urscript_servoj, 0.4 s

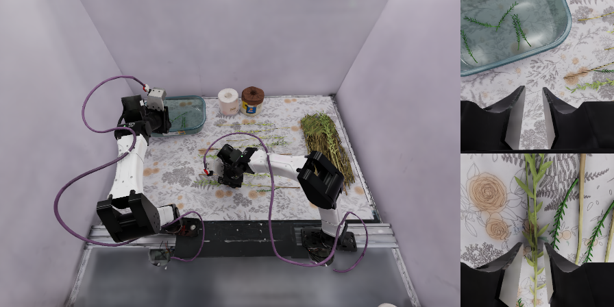R joints 60 118 84 -36 -13 -28, 197 84 21, -2 39 -92, 100 3 -1, 26. L joints 17 71 66 -33 20 15, 346 358 230, 81 -11 -57, -14 -99 0, 22. Camera -145 41 850, 51 7 -86, 9 -100 -3
servoj([1.0554, 2.0522, 1.4611, -0.6322, -0.2211, -0.4953]) # right
rq_move(183) # right
servoj([0.2966, 1.2351, 1.1435, -0.5745, 0.3543, 0.2629]) # left
rq_move(193) # left

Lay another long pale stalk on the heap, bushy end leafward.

servoj([1.0534, 2.0622, 1.4479, -0.6074, -0.2206, -0.4944]) # right
rq_move(184) # right
rq_move(191) # left
